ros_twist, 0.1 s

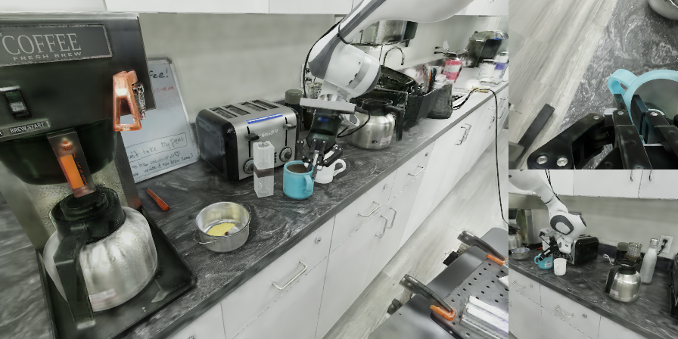R 485 193 77, -36 61 -71, 86 50 0, 13. Camera 49 631 428, 75 -45 -49, -52 -85 -2

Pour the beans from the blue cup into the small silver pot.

twist: {linear: {x: 0.000, y: 0.000, z: 0.000}, angular: {x: 0.00, y: 0.00, z: 0.00}}
gripper: {position: 0.000}
